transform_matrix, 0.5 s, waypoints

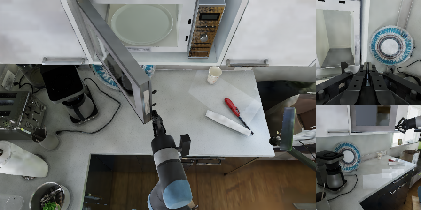R 472 12 563, 94 24 -24, -24 -5 -97, 1. Camera 176 0 1220, 46 0 -89, 1 -100 0
matrix: 0.242 -0.238 0.941 0.472 -0.970 -0.054 0.236 0.012 -0.006 -0.970 -0.244 0.563; gripper: 0.001

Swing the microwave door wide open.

matrix: 0.236 -0.239 0.942 0.452 -0.972 -0.052 0.231 0.040 -0.006 -0.970 -0.244 0.562; gripper: 0.000
